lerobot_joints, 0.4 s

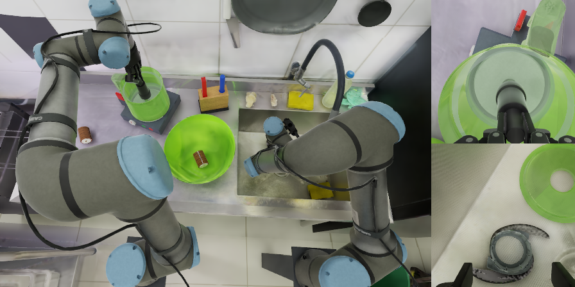R joints -59 -135 -117 -17 71 90, 563 -231 92, 18 -31 -93, -87 -50 0, 80. L joints -71 -108 -83 -80 89 -71, 626 377 473, 0 0 -100, 100 0 0, 19. Camera 62 56 1223, 39 2 -92, 6 -100 0
{"right_j1.pos": -59.1, "right_j2.pos": -134.9, "right_j3.pos": -117.1, "right_j4.pos": -17.3, "right_j5.pos": 70.6, "right_j6.pos": 90.4, "right_grip.pos": 91, "left_j1.pos": -70.7, "left_j2.pos": -108.3, "left_j3.pos": -82.9, "left_j4.pos": -79.8, "left_j5.pos": 89.0, "left_j6.pos": -71.0, "left_grip.pos": 22}

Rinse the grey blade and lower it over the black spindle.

{"right_j1.pos": -60.4, "right_j2.pos": -140.6, "right_j3.pos": -115.5, "right_j4.pos": -12.7, "right_j5.pos": 70.6, "right_j6.pos": 89.1, "right_grip.pos": 92, "left_j1.pos": -70.8, "left_j2.pos": -108.9, "left_j3.pos": -85.5, "left_j4.pos": -76.7, "left_j5.pos": 89.0, "left_j6.pos": -71.1, "left_grip.pos": 0}
